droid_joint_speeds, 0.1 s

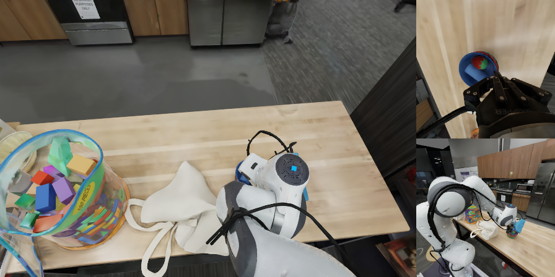R joints 9 -8 -39 -147 -1 153 -108, 438 -234 81, 22 -4 -97, -96 19 -22, 5. Camera 229 -10 826, 51 -14 -85, -27 -96 0

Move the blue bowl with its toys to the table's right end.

[-0.10, -0.19, 0.11, 0.08, -0.16, -0.26, 0.14, 1.00]
